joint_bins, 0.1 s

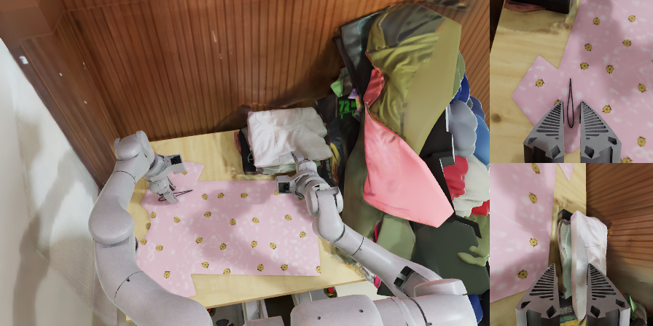R joints -58 -26 -43 -117 -81 -49 67, 600 -123 105, 74 -1 -67, 67 -2 74, 76. L joints -4 42 96 -55 -18 17 -65, 598 297 21, 3 -17 -98, -99 -15 0, 40. Camera -90 151 1303, 52 -8 -85, -16 -99 -1

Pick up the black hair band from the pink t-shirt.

128 128 128 128 128 128 128 160 128 128 128 129 128 127 128 86
